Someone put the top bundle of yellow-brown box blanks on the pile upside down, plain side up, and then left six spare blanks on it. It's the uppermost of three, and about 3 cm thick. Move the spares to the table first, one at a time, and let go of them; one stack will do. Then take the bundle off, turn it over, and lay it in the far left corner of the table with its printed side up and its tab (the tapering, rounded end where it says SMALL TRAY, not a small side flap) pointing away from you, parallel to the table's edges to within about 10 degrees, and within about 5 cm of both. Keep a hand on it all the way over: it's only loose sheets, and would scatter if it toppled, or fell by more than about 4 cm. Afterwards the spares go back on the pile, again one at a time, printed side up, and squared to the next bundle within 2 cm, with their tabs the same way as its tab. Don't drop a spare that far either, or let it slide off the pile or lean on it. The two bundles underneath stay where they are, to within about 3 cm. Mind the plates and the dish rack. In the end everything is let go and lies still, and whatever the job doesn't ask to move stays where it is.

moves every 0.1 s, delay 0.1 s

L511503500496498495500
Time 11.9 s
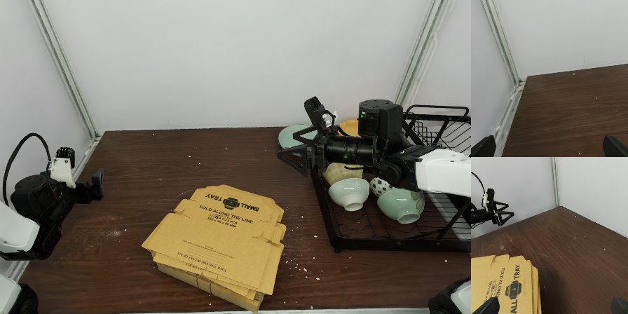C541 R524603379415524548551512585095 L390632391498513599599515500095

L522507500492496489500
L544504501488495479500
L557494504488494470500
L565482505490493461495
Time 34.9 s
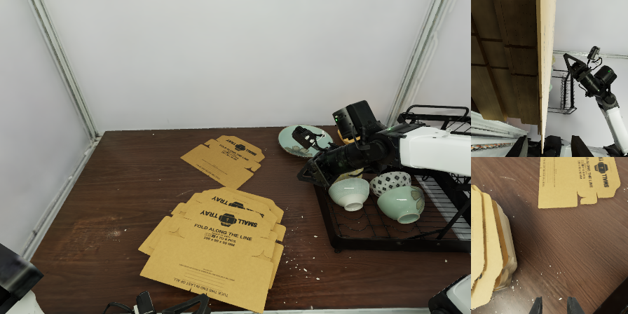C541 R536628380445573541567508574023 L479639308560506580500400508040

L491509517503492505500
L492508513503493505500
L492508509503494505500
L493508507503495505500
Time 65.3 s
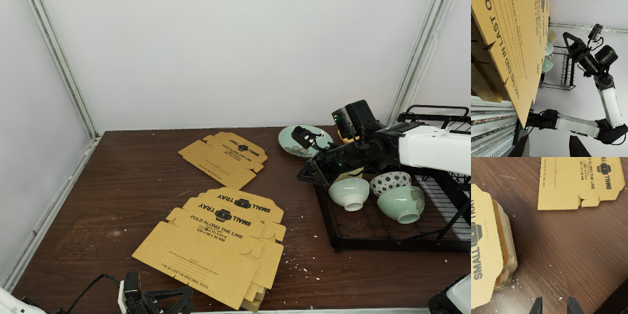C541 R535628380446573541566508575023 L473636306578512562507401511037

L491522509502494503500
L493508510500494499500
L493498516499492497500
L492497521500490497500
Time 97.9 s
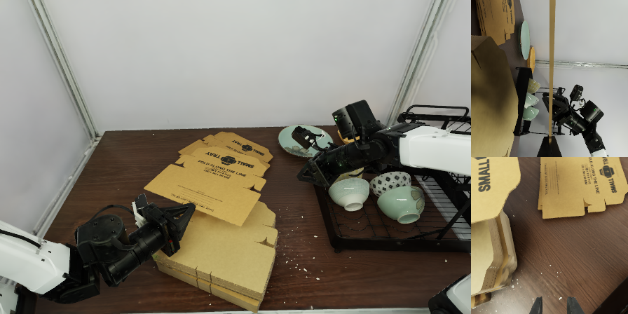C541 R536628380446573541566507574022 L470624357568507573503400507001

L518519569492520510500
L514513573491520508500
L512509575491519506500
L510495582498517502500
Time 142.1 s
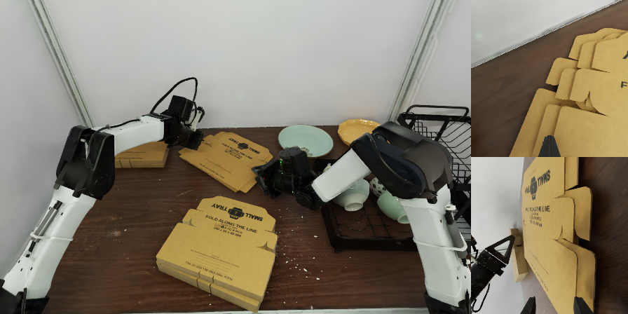C541 R509659410445543571532590470033 L457655453517573567591514461000

R502497504 L500520495
R502496504502500502500 L500522494497501501500
R502496504502500502500 L499523493497501501500
R501496503 L500522493497501501500
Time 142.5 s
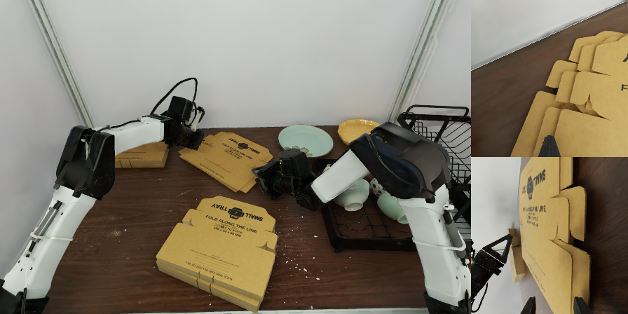C541 R509659411445543571532590470033 L457655454517572567591514461000

R501497502 L499523493497500502500
R501499502 L499521493497500502500
L499519494
R502501501 L499519493497501501500
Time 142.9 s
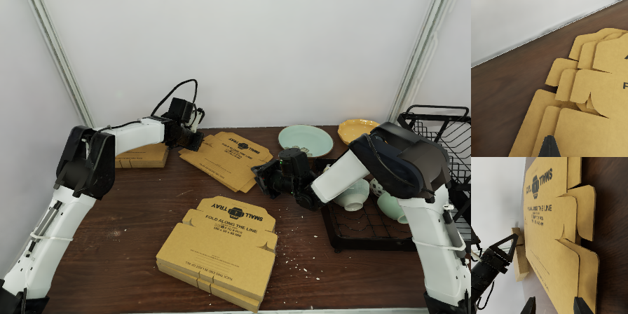C541 R508658411444541572531591472033 L457657453517572567591514461000

R502501501 L499519493497501501500
L499519493497501501500
L500514494
L501507497
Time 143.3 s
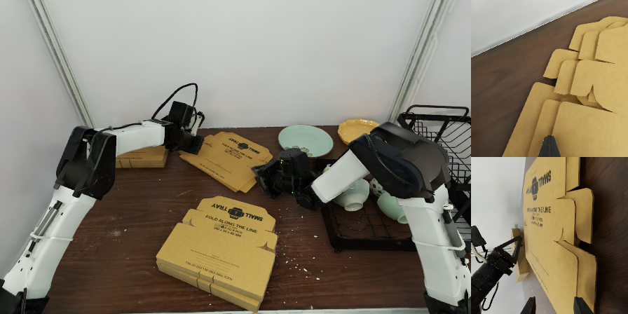C541 R509658411444541572531591472033 L456661452517574565591514461000

L501503499
L501502499
L501502499
hold
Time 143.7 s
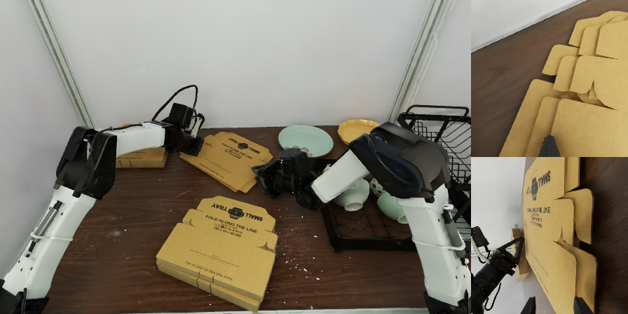C541 R509658411444541572531591472033 L456661452517574566591514460000

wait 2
L500502499
L500503499
L500504498
L500505498
L500504498
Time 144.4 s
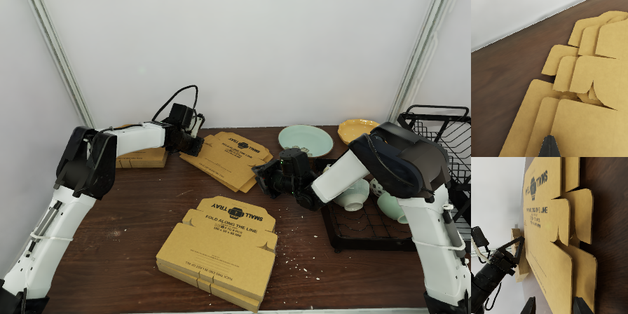C541 R509658411444541572531591472033 L456661452517573566591515460000

L500503498
L500503497
L499503497
L499503497
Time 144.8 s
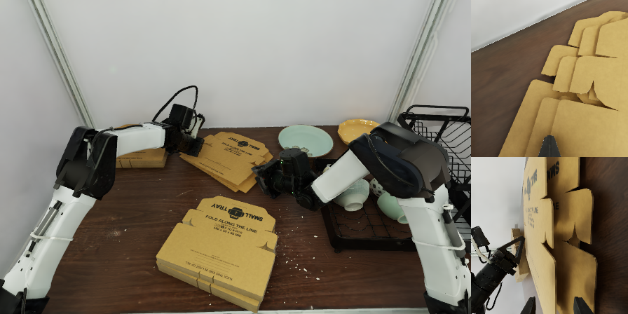C541 R509658411444541572531591472033 L456662452517573566591515460000

L499503497
L499503497
L499503497
L499503497
L499503497
L499503497
L499503497
L499503497
R498501502 L499503497
R495501505 L499503497
R493501509 L499503497
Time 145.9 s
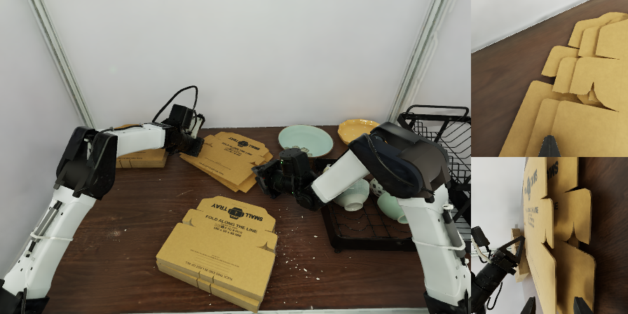C541 R509658411444541572530591472033 L456662452517573567591515460000

R490503511499500499500 L499503497
R491506511 L499502497
R491508509497500498500 L499502497
R492508507497500498500 L499502497
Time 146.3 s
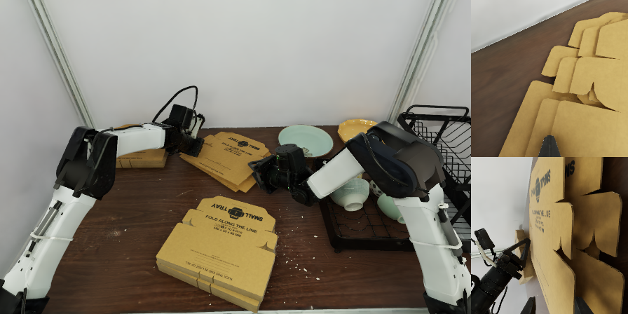C541 R506656416443540572530592473033 L456662452517573567591515460000

R493508505 L499502498
R493499504501500501500 L500501498
R493489504504500504500 L500501498
R495484503506500507500 L500495500
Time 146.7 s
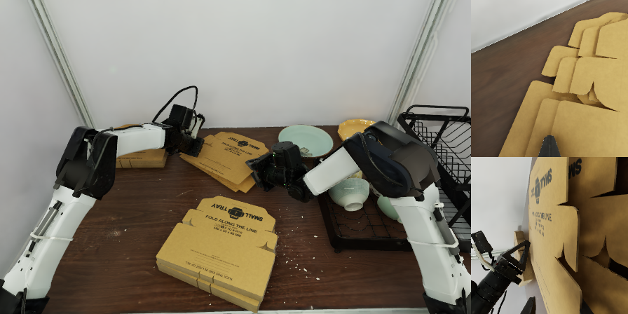C541 R504657417444540572530591472033 L456662452517572567591515460000

R496479502507500509500 L501489502
R497477501508500510500 L498481502
R498477498507500510500 L495473503499499501500
R500482497506500509486 L484464505501497500500
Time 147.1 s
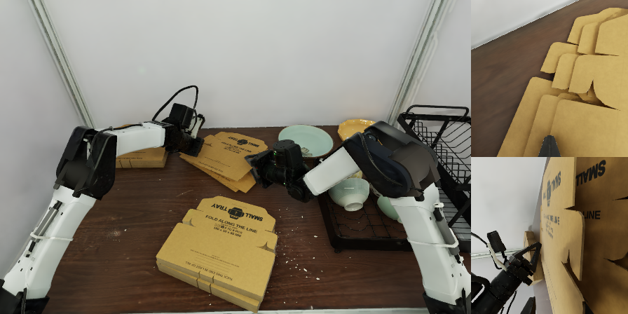C541 R503652419442532575524595479033 L456661451516575564590514460000

R502485496505500508486 L472454506503495499500
R503491495504500507470 L457450508505492498500
R504498494502500505479 L445444513508490497500
R504495495501500504490 L438442522512488496500
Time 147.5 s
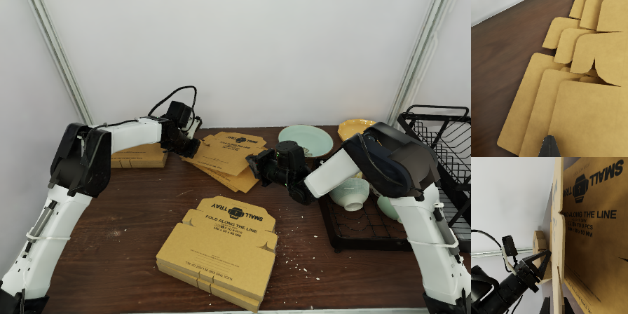C541 R504650418440526576520596482001 L449661445512582556591514460000

R503490497501500504500 L439440528514487496500
R503477493500500503500 L452445528516489496500
R504465489498500501500 L464449527516492496500
R504438479499498502499 L479454524515494496500
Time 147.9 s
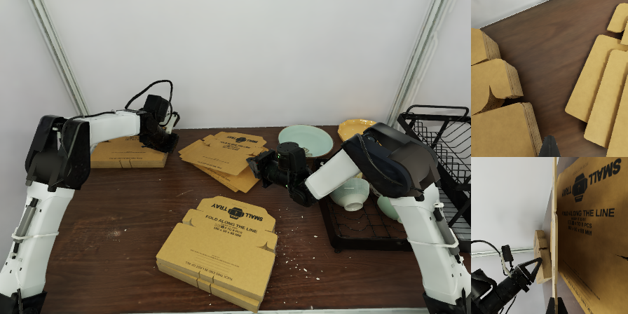C541 R504650417440528575520596481001 L433657445506583555594514469000

R503412471502496504499 L488454527516496496500
R503414450504493506499 L492453529517496496500
R504432431504490505499 L492453529517496496500
R504475413499488501499 L492453529517496496500
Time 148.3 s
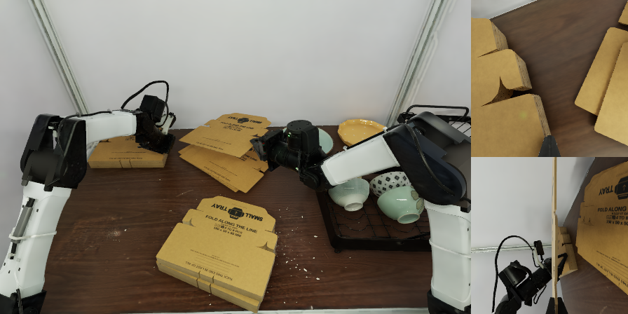C541 R507622408437519575515598489002 L432657445506583555594514469000

R504505407495487498499 L492453529517496496500
R507518409494489497499 L492454528517497496500
R511517412495491497499 L495459526515497497500
R514509416497494498499 L500469521513498498500
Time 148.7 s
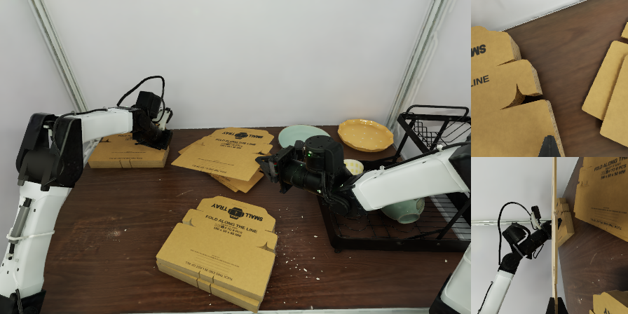C541 R509625380428525565521597486002 L429650448506579561595514473000

R516505420498497499499 L503482515509499498500
R516500424500499502499 L504494507504500499500
R515498428501500504499 L504501502
R511503434500499505499 L503504499
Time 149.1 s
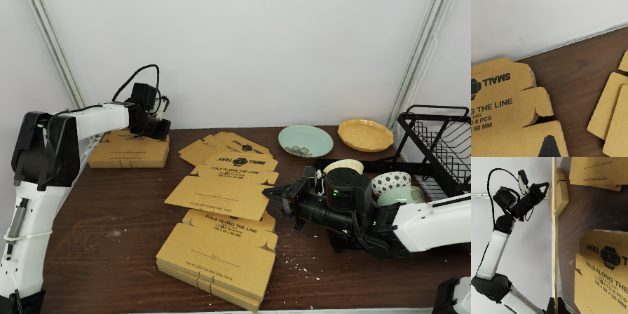C541 R511623353422522558520597490002 L429644452507574567596515475000

R507507440500498505499 L503504499
R505521454498497500499 L502506498
R505530464497497496499 L501507498
R506522483498500497499 L500507498
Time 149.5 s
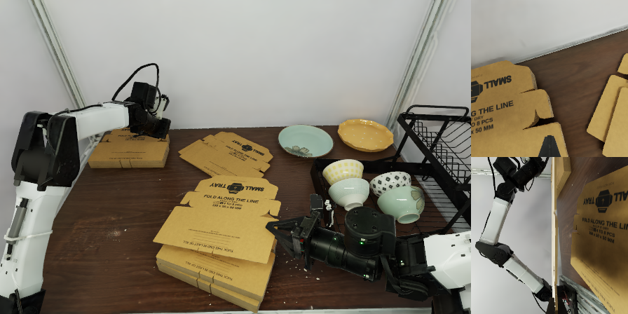C541 R511627335417523551521597491002 L429643452507573568596515475000

R505512493 L500507498
R505506499499503501499 L500507498
R504504500499503501499 L500507498
R504505499 L500507498
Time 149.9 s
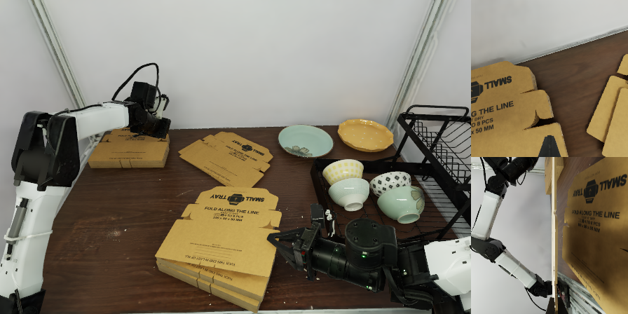C541 R511629333417524551522597491002 L429643452507573568596514475000

R504506499 L500507498
R503505499 L500507498
R502504500 L500507498
L500506499
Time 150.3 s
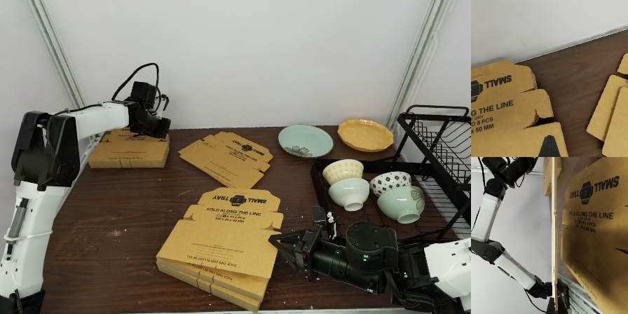C541 R512630333418524552522597490002 L429643452507573568596514475000

L500506499
L500506499
L500505499
L500505499
